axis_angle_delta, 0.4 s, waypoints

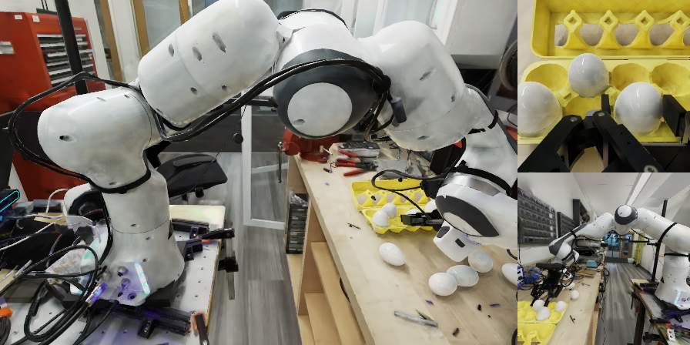R 677 158 43, -6 84 -55, 100 6 0, 53. Camera 207 -469 497, 4 89 -44, 100 -4 2

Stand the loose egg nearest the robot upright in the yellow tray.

position: -1.9 -4.9 4.8; rotation: -0.06 -0.03 1.00 4.0; gripper: 5.4
